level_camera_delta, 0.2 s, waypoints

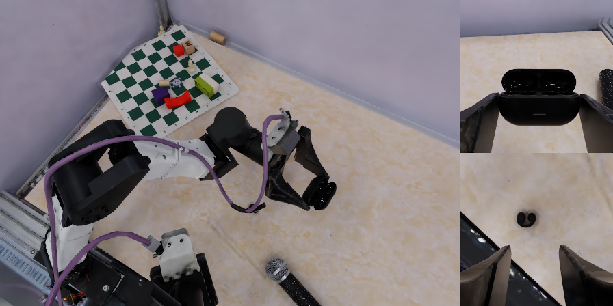R -78 639 4, -16 78 61, 96 -1 28, 43. L 166 547 164, 81 -12 -58, -59 -2 -81, 69. Camera 753, 1 92 40, 100 -1 0

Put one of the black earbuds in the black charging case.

R487520507508511502499 L500500500500500500459
